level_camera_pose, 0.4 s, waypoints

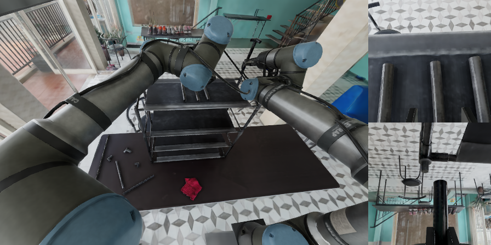R 350 297 690, -18 51 84, -98 1 -21, 15. L 82 362 557, -4 86 50, 100 0 10, 46. Camera 952, 5 76 65, 100 -6 0
R587574422482551584402501479015 L521591389496586550600500510046

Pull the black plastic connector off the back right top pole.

R568573405461551577411501454000 L530568383526563573596491474046
